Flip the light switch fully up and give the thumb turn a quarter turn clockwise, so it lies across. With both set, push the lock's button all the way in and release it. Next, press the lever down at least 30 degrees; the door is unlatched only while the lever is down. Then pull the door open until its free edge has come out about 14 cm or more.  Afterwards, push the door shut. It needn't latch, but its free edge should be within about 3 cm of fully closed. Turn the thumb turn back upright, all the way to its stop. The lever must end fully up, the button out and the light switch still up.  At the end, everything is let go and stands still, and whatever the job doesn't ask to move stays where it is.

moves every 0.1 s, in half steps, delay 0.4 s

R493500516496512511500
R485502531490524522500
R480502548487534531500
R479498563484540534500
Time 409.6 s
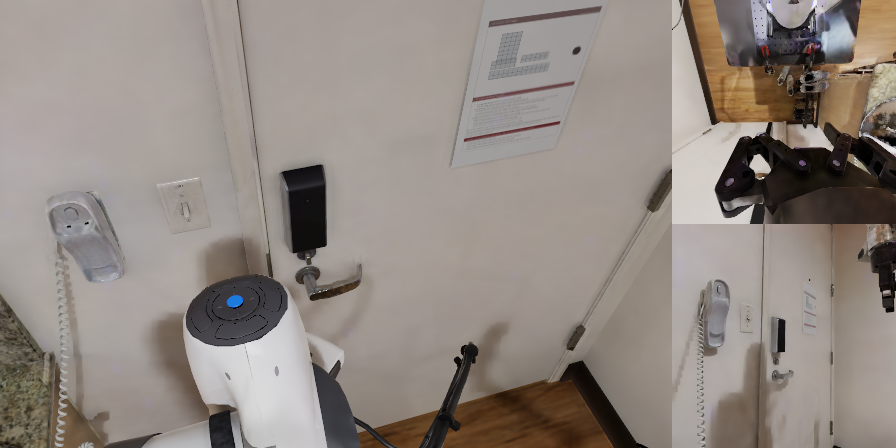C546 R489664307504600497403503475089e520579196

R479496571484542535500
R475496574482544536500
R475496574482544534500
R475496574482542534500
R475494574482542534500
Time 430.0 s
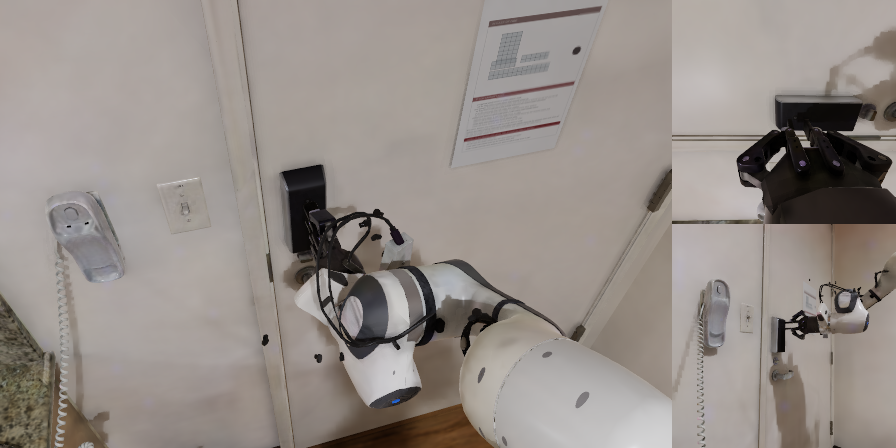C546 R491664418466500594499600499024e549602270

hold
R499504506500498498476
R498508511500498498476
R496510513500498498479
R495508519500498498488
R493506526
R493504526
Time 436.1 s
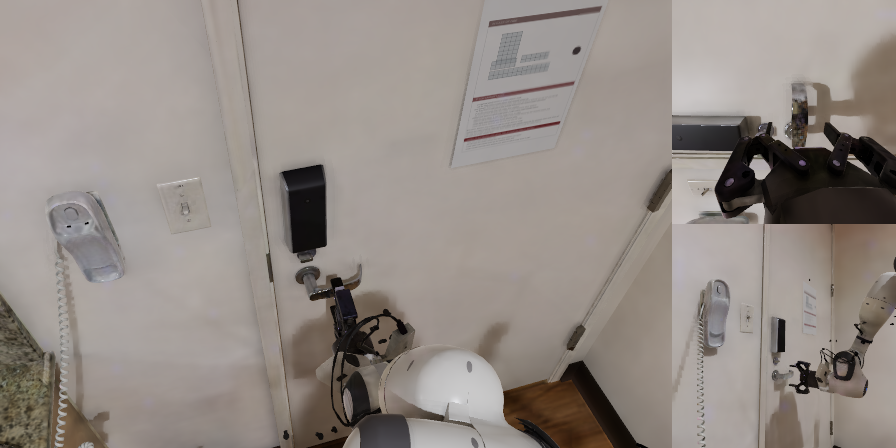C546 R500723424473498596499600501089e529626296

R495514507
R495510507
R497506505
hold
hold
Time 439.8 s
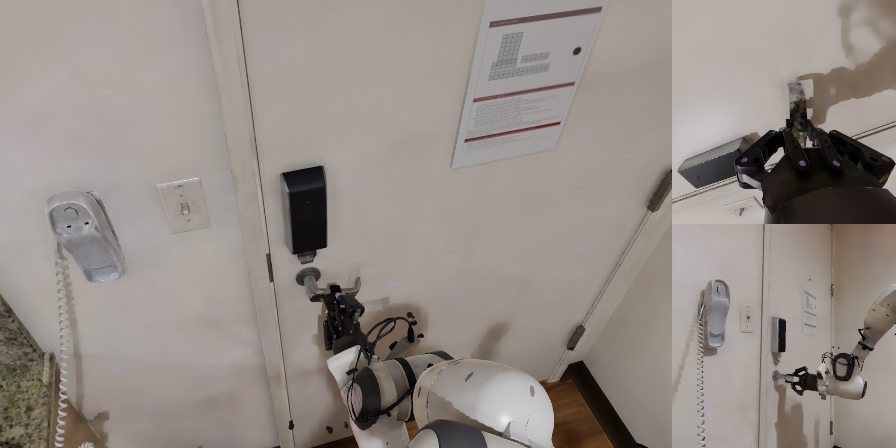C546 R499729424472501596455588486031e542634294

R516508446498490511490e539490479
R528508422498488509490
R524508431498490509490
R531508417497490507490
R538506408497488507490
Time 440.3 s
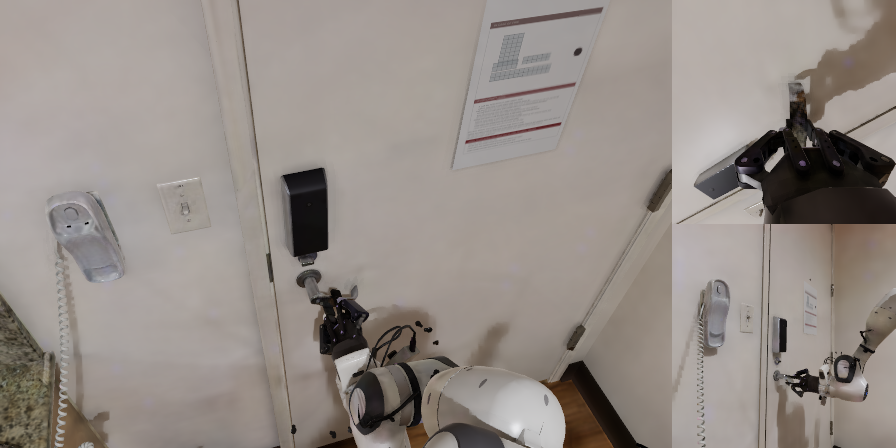C546 R499730421470501595445581482031e546635293

R533506417497490505490
R537506414497490505490
R537506416497490505490
R536506422497490505490
R528506440499494504490
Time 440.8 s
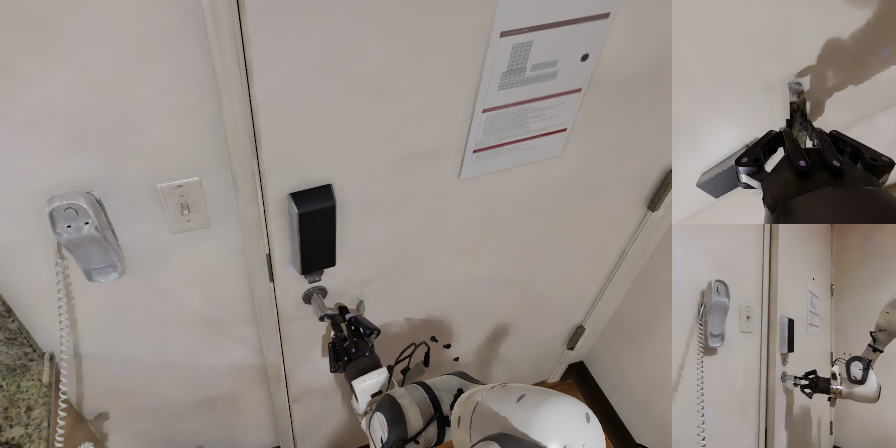C546 R503730410463500593445580478031e553632288

R525506449499494504490
R521506458499496504490
R518506464497496505490
R517506468497496505490
R515506471
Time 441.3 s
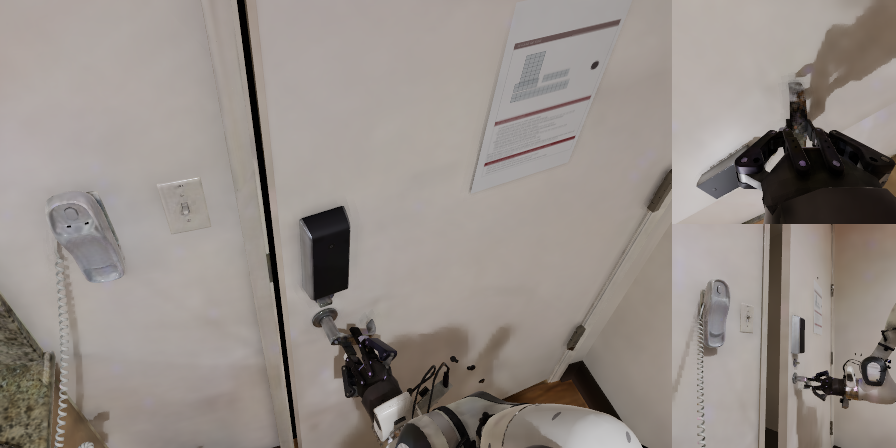C546 R509730398458500591446580475031e558628283

R512506475
R512506475498496502490
R514506475
R513506473
R512506477
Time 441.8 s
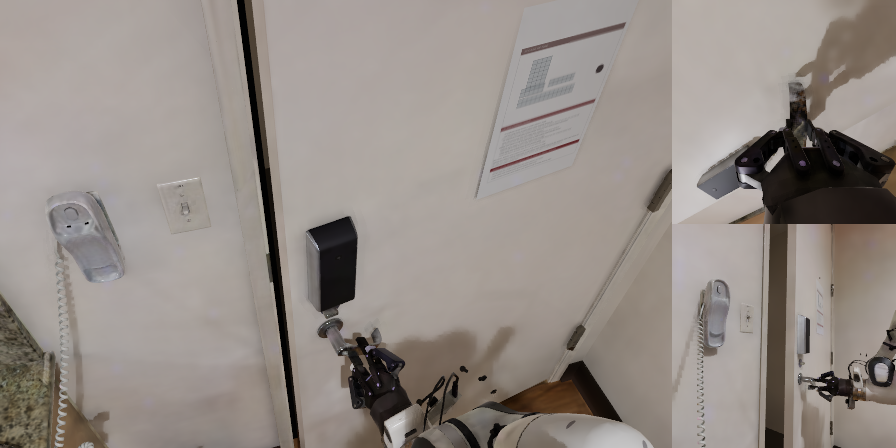C546 R511730394456500590446580474031e560626281

R510506480
R507506484
R506506487
R506506489
R504506491
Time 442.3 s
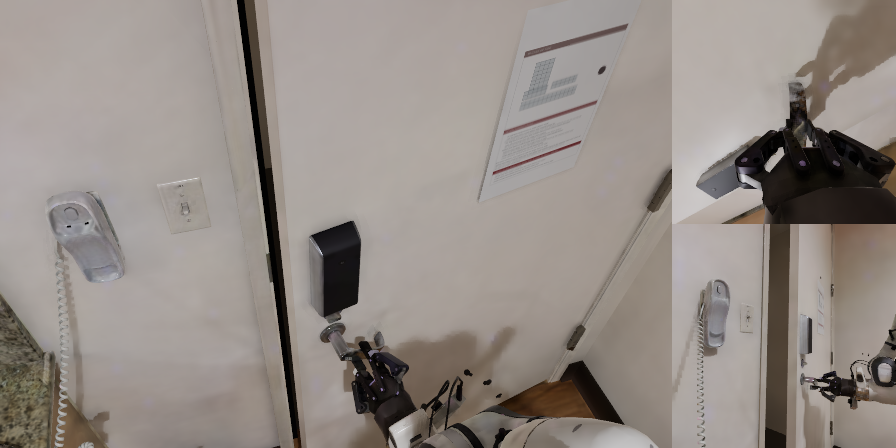C546 R512730392455500589447581473031e560625280

R504506491
R503504493
R501504496
R500504500
R498504502
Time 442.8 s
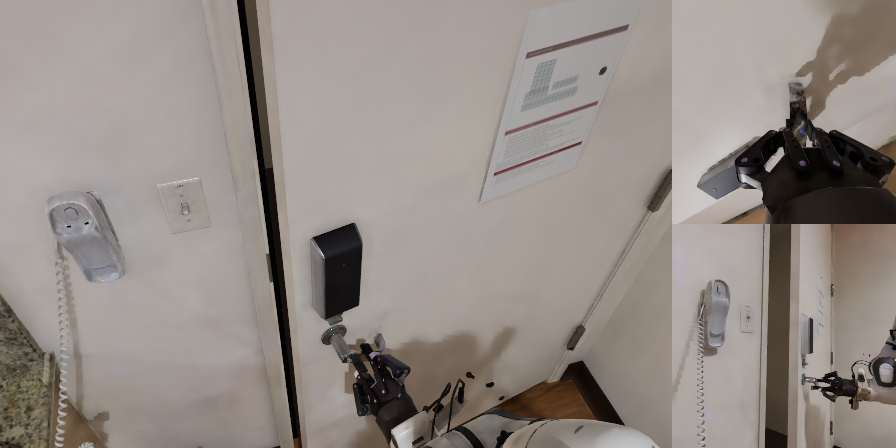C546 R512730391455500589446580473031e560625280

R499504504
R497504505
R493504516
R486504525498502500490
R474504547498506500490
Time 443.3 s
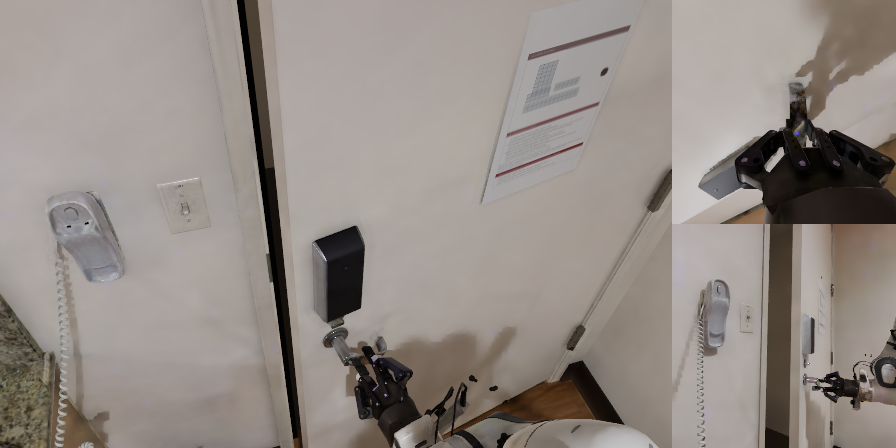C546 R513730390455500589446579473031e559624280

R462504570498510500490
R452504594500512500490
R444504612500514498490
R451504599502512498490
R452504604502512498490
R452504604502512500490
R457504599502514500490
R459504597502514500490
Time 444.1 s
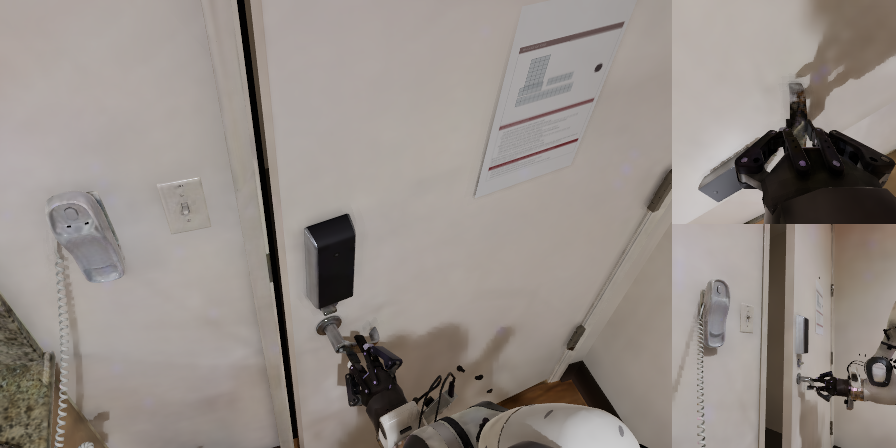C546 R508731399460501592444579475031e554626285

R465504588502512500490
R470504579502512500490
R476504566500510500490
R480504557500508500490
R484504544500508500490
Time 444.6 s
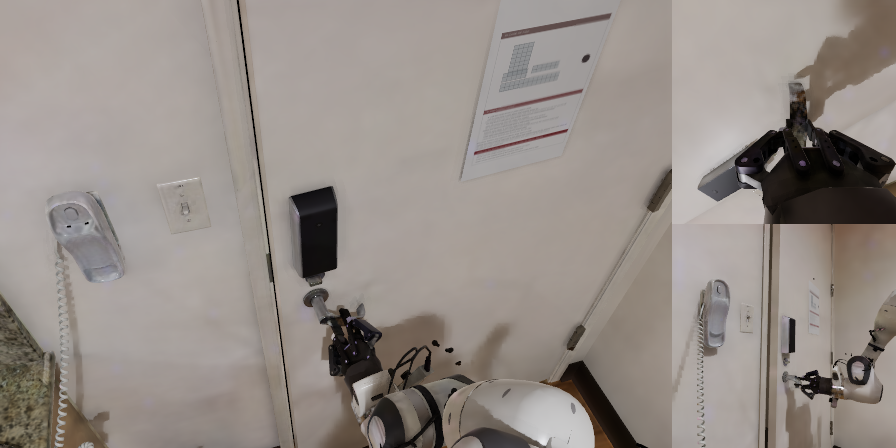C546 R502731412466501594443579479031e549631290

R487504537500506500490
R491502528501506494490
R494500523504504487490
R498496521507504472490
R501492518511504461490
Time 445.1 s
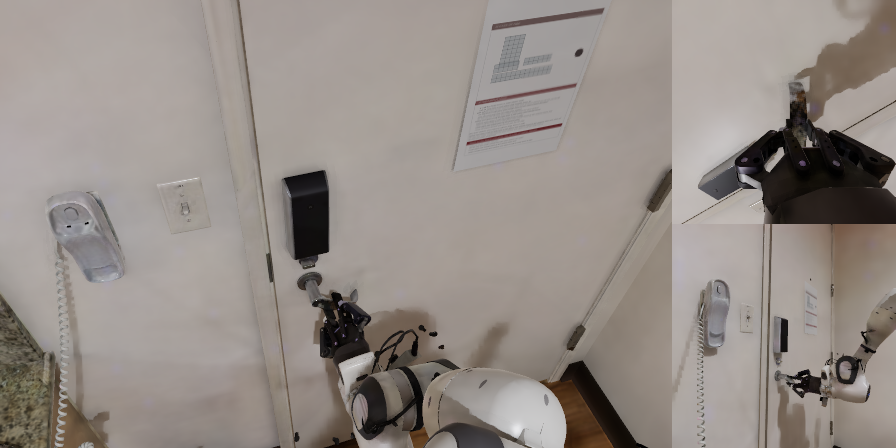C546 R499731422470500595442579481031e545635294

R501490518513504451490e496500501
R503488514514504446490e494494501
R504486511514504444490
R503486508514504444490
R503486506512504445490
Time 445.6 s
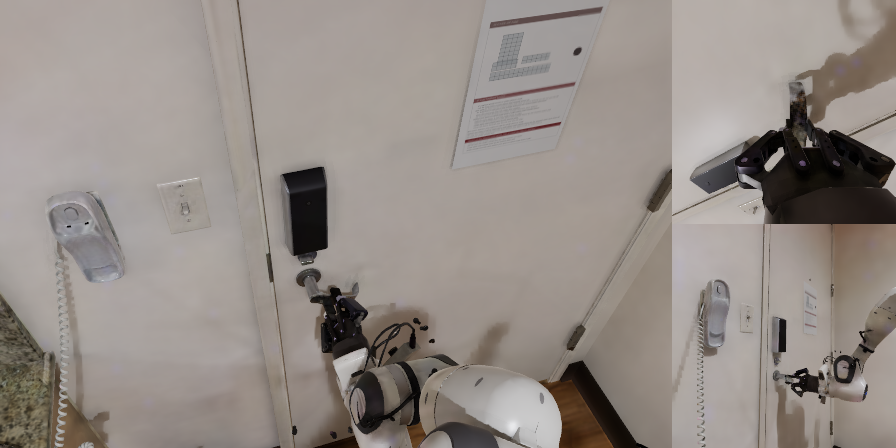C546 R499729424470499595455588487030e543635294

R503486504513504447490
R502492502509504462490
R500496502504504477490
R500500502502504487490
R500502502499504494490e506504499
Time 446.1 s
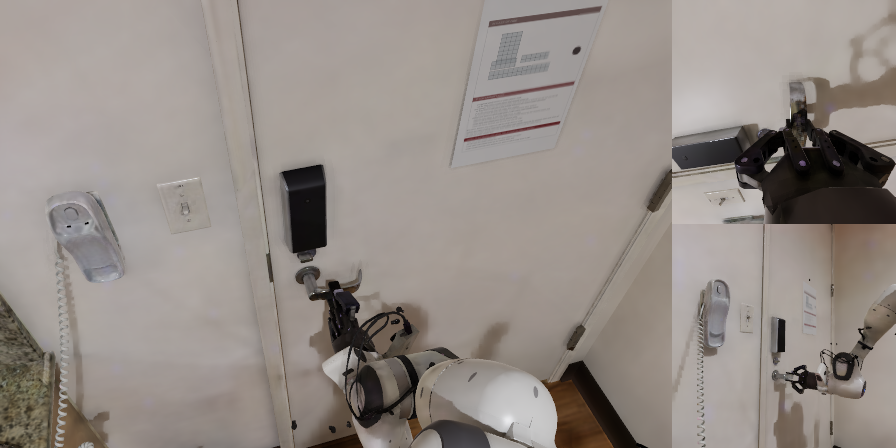C546 R499726425470499596487599497030e542633294

Re508504499
R500504502
R500504502
R500504502
R500502500501504494514
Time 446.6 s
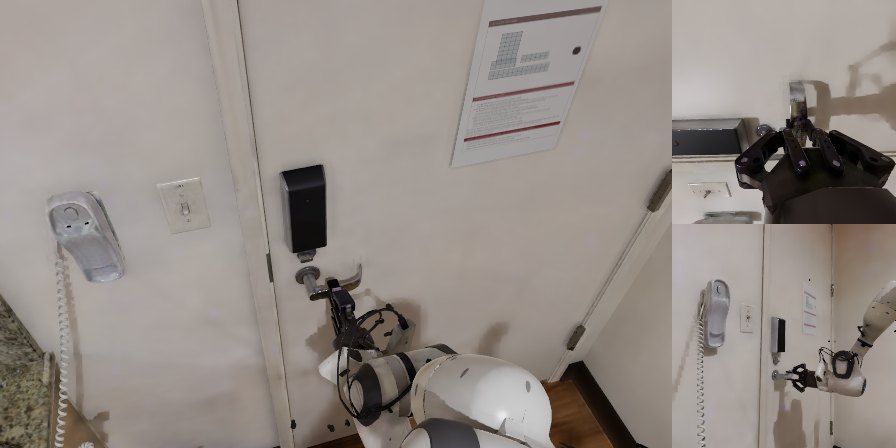C546 R499725425470500595496600499030e540631294

R502502500500504490514
R503502495500504490514
R505500493501504494506
R511496470
R518494446e542478474
R514470434e544456463
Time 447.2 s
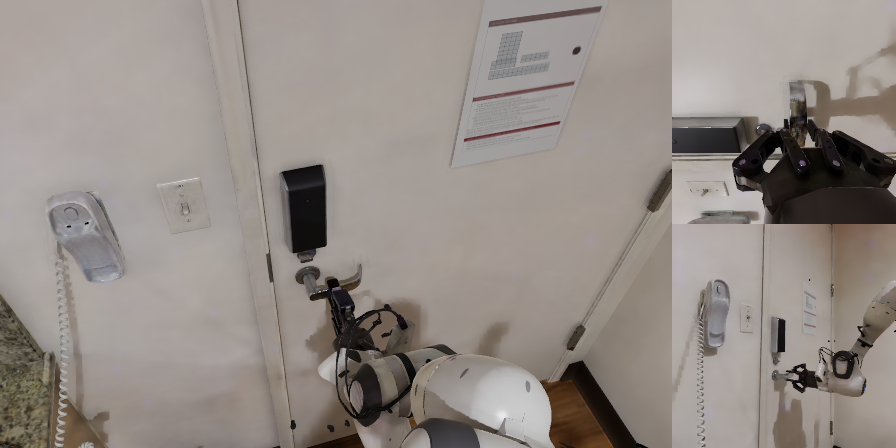C546 R499725424470500596499600500045e541631294

R507448429
R484410446
R461378465
R449380501
R449400524
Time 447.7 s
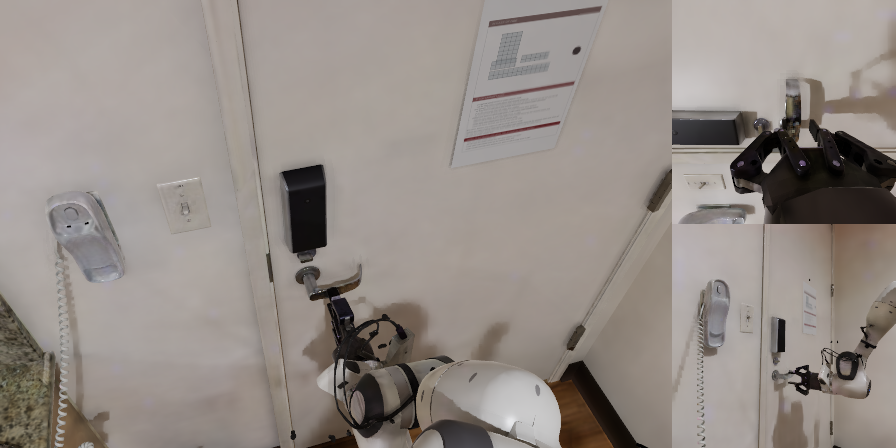C546 R500726418471501596500600499045e542628292

R466436527e498480490
R480466536e506506501
R492484544
R502492553
R502498555
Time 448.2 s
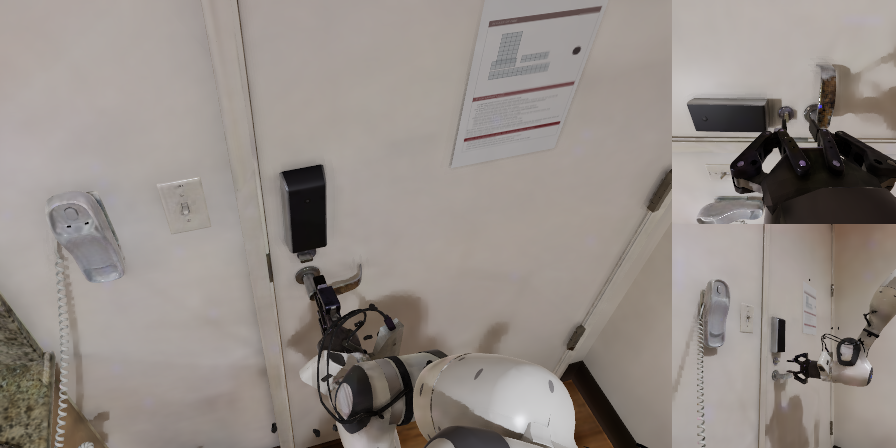C546 R491709417471499596500600500045e542619288

R499502551
R497502547e517546517
R496502545e519546515
R500502543
R506500544
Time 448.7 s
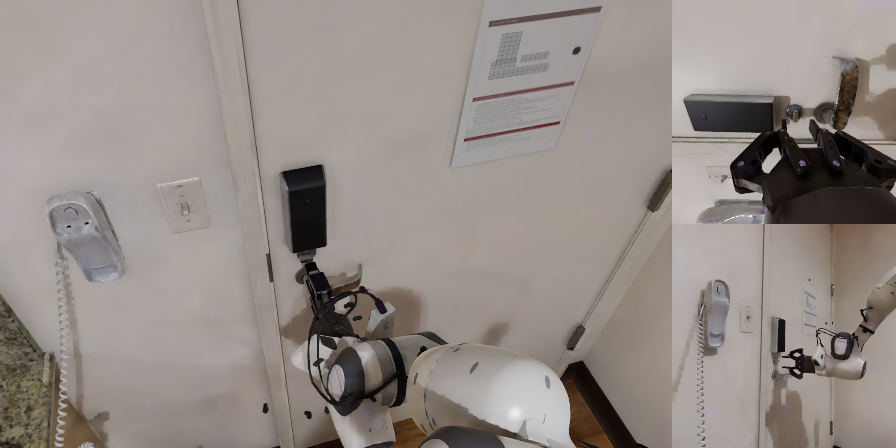C546 R489707421470500595501600500045e541619289

R510500541
R509498535
R507498527e520532507
R506498523e519528505
R506496521
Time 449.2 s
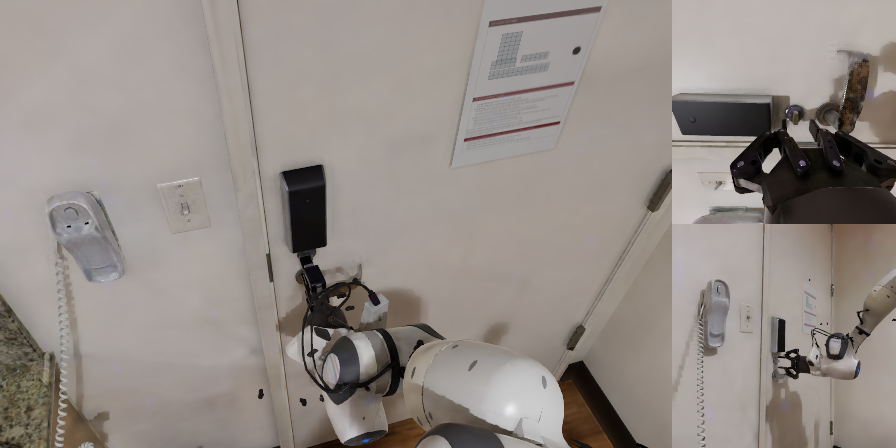C546 R487708425470501596501600500045e541623290

R512496520
R514494520
R513496516
R508498511
R503500506
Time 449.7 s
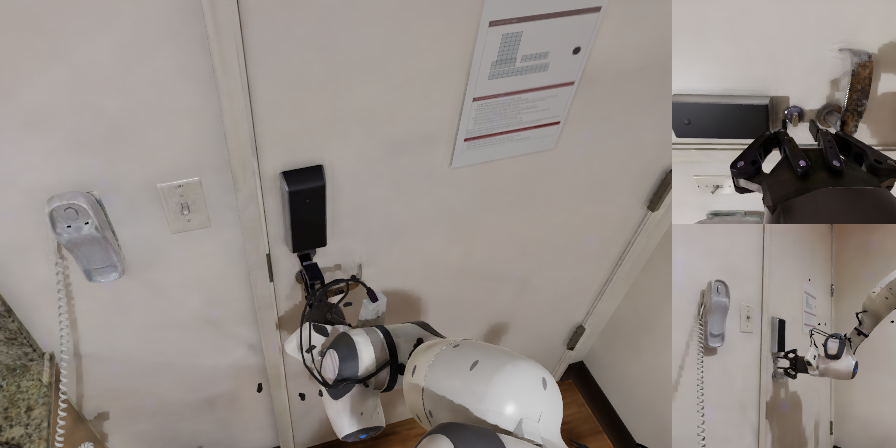C546 R486708427471501596501600500045e542625291

R496502501
R494500499
R493498497
R495498497
R498498498
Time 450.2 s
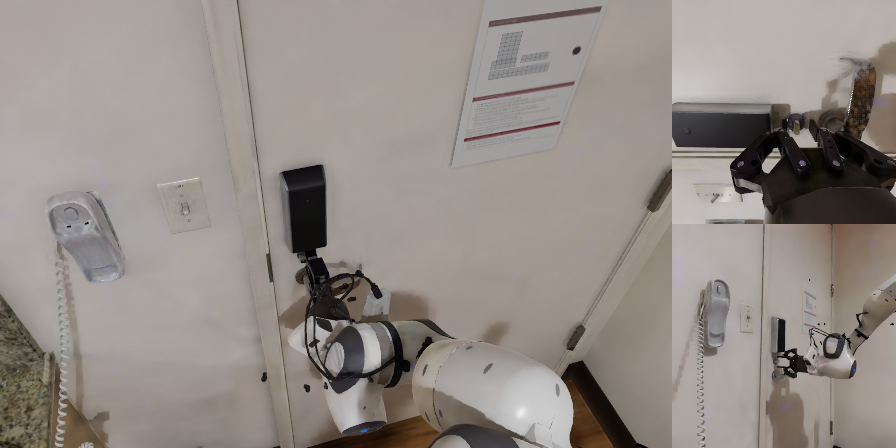C546 R489708429473500596500600500045e544627291

hold
hold
R498498500500500498460
R499498504500500498460
R499498504500500498460
R499498504499500496468
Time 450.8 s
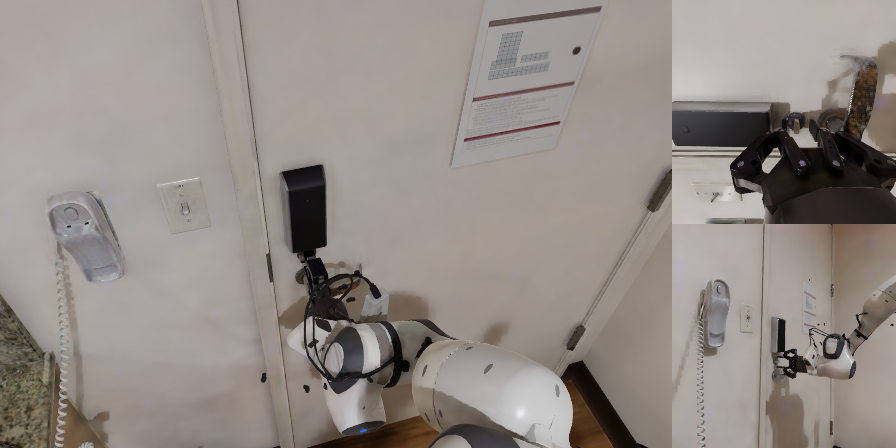C546 R488708429472500596500600500045e544628292

R499498504501500496477e508506499
R498498502501500496486e510508498
R500502502505500481491
R500502502510500466491
R500502502521500429491
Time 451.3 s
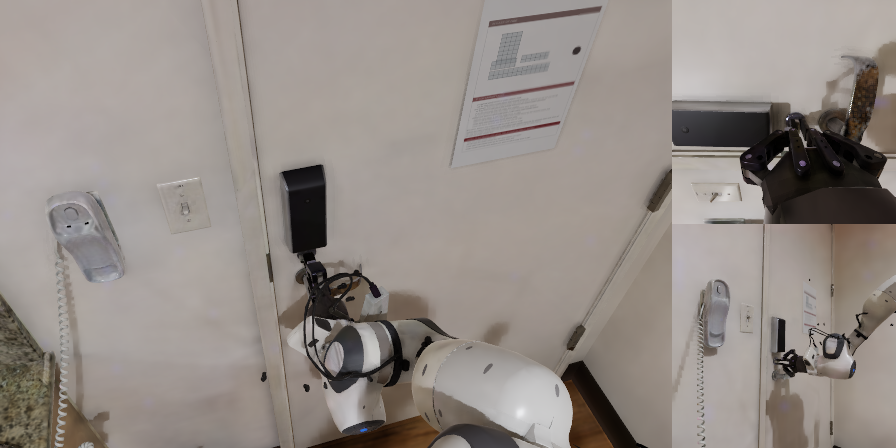C546 R488707430472500596501600500010e544628292

R498502502530500397491
R498502502537500373491
R498502500541500360491e434464508
R500502502542502356491e432466508
R500502502544504354491
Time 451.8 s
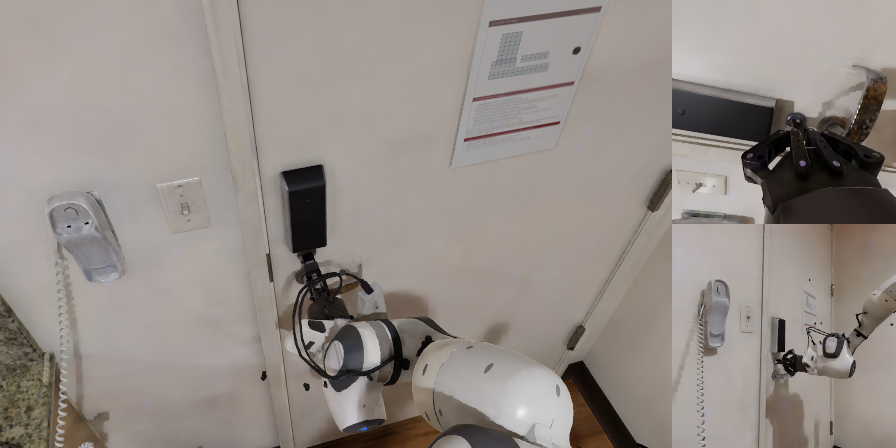C546 R488707430472500596531595509010e542626292

R500502502542504366491
R500502502539504379491
R500504502526504420491
R500504502516504456491e480498504
R500504502509504482491e492504503
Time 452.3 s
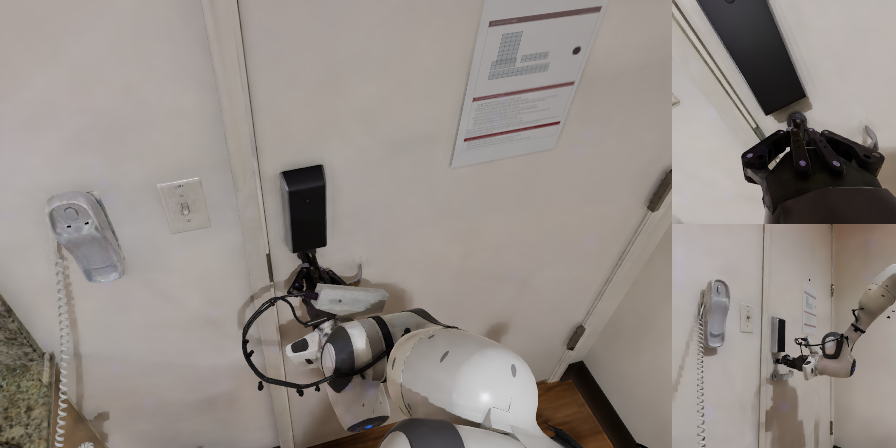C546 R488707430470501596591529528010e534621292

R500504502505504493491
R500504502504504497491
hold
hold
hold
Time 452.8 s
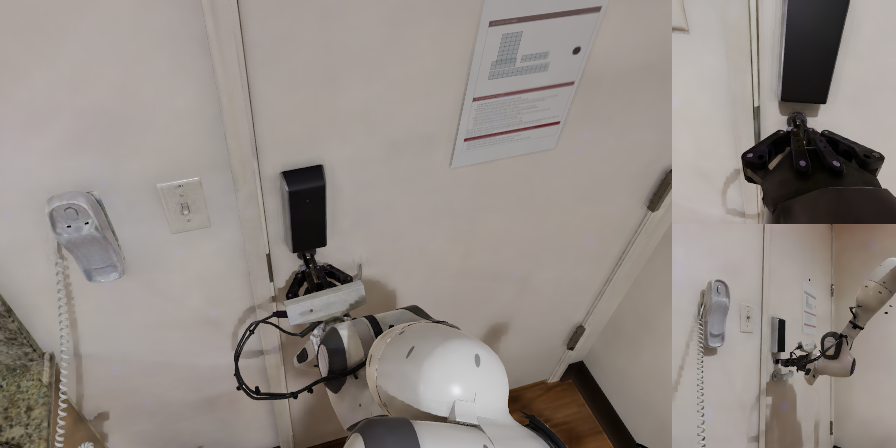C546 R488707430470502596595494530010e528619293

R502504500503504504540
R502504498500504510540
R511500472500504510540
R519496448500504510540e534476477
R528490422500504512540e544460465
R536482410502504510540
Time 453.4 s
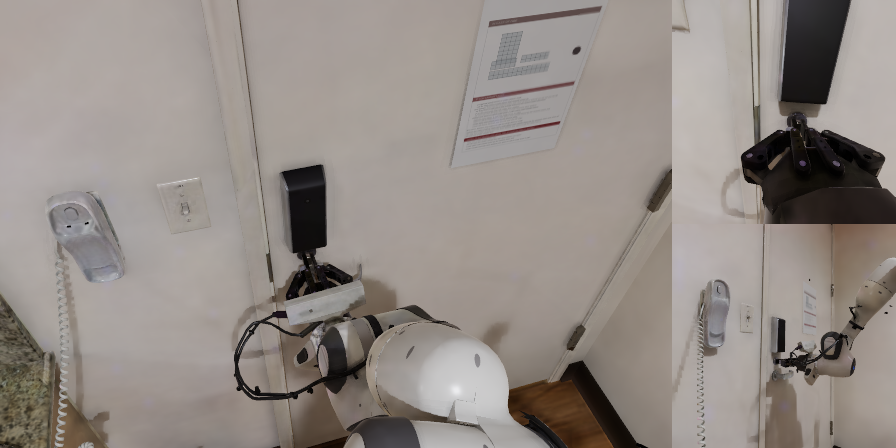C546 R488707429470502596595494530019e529619292

R538476408501502506540
R527474424503502504536
R518470432503500504527
R513470437503498504518e526458463
R511474441503498504510e528464464
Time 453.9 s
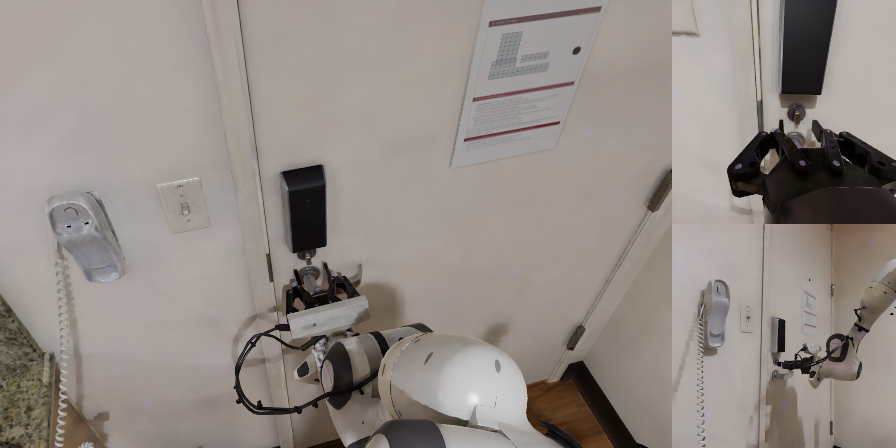C546 R491709421472502596596499528062e533617290

R516476446
R518478452
R514478455
R510478457
R508476458e521476472
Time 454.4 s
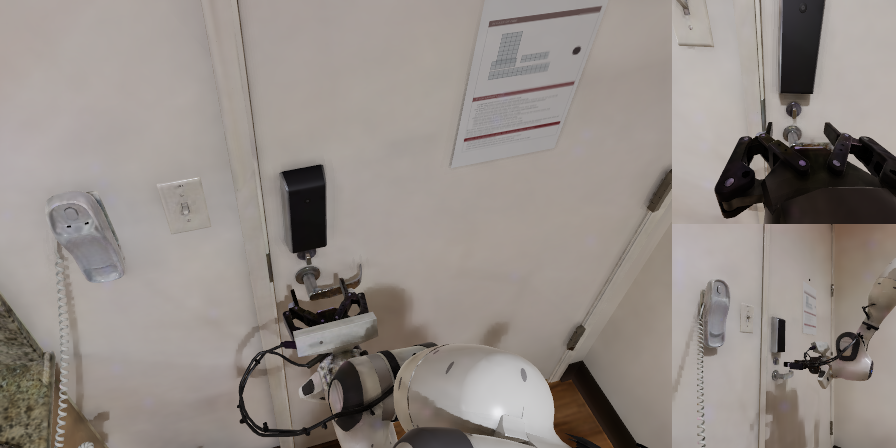C546 R492708414472502596596499528089e536613287

R509476460e525478473
R510478466
R511480472
R508482478
R505482481
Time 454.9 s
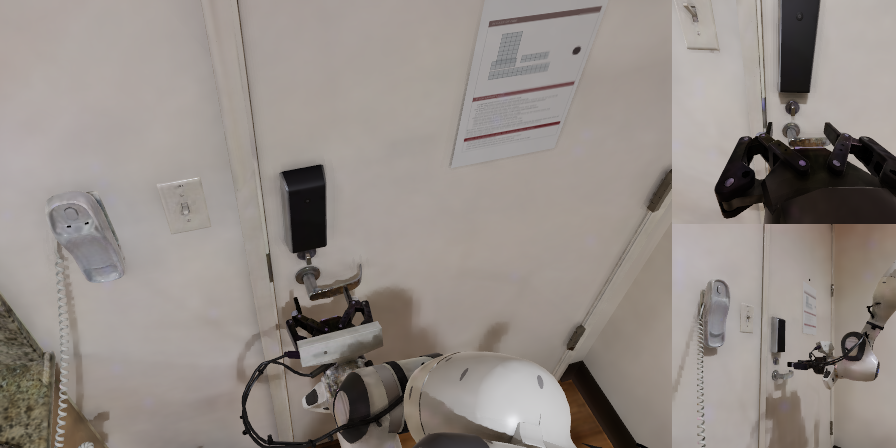C546 R493707410472502596596499528089e539611284

R503482481
R505482481
R505484483
R506488487
R502492491
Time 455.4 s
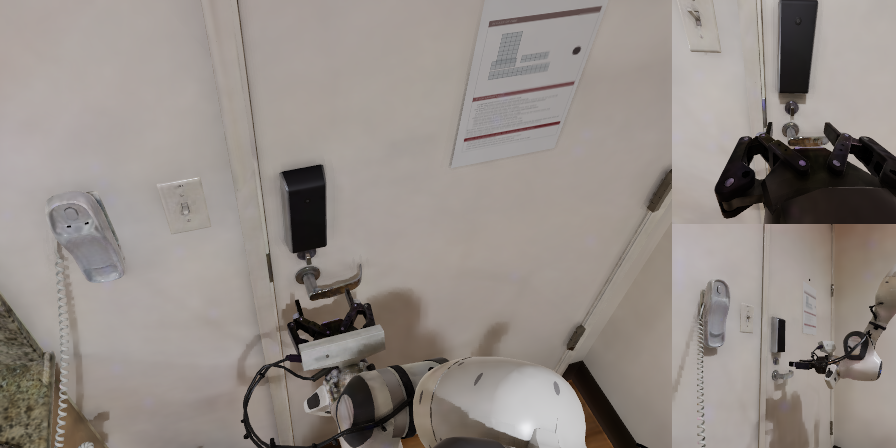C546 R494707409472501596596500528089e541610283

R499496496
R498498500
hold
R501502504
R501502504
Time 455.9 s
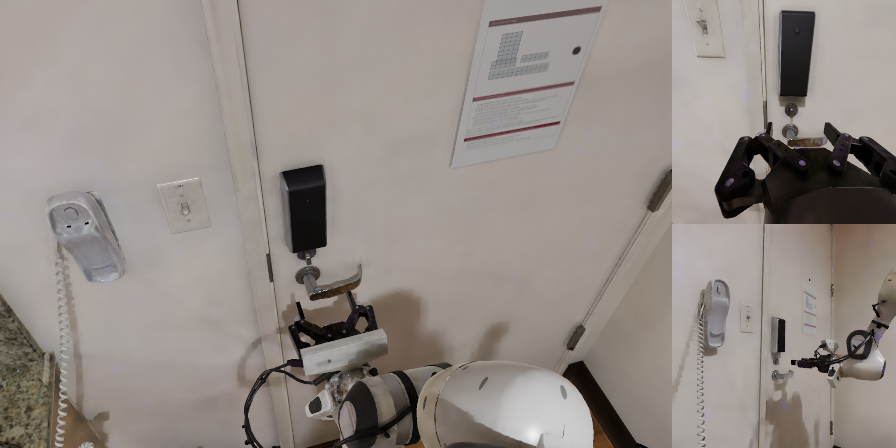C546 R495705406472500596596499528089e542608281

R501502504
R501502504
R501502504
R501502504
R501502504
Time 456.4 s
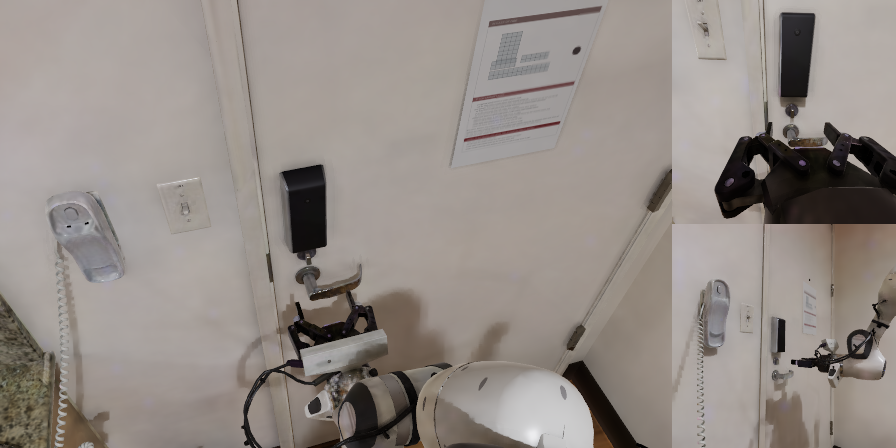C546 R495705406472500596596500528089e541608281

R501502504
R501502504
R501502504
R501502504
R501502504
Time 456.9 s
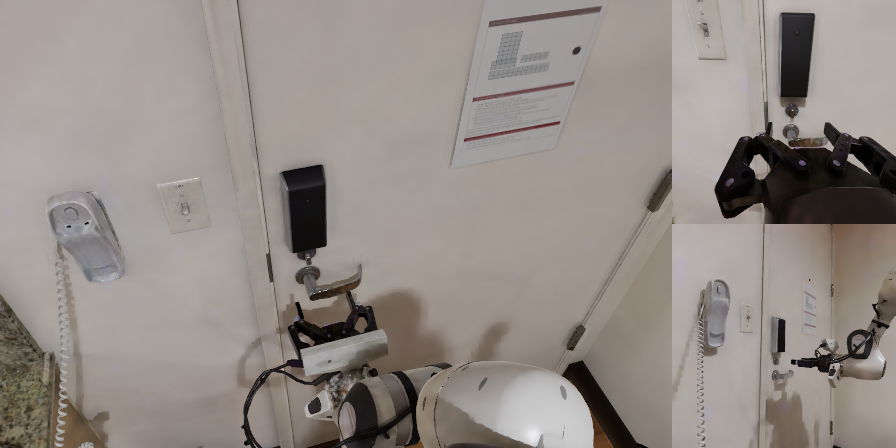C546 R495705406472500596596500528089e541608281

R500504502
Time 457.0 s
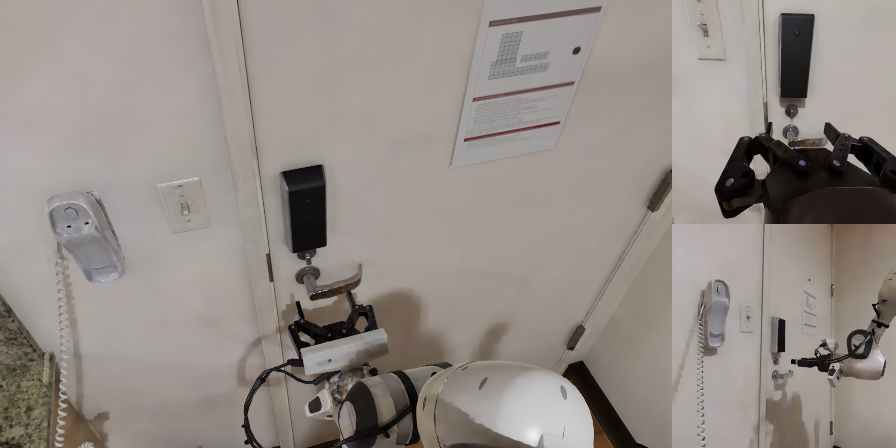C546 R495704406472500596596500528089e541608281

done
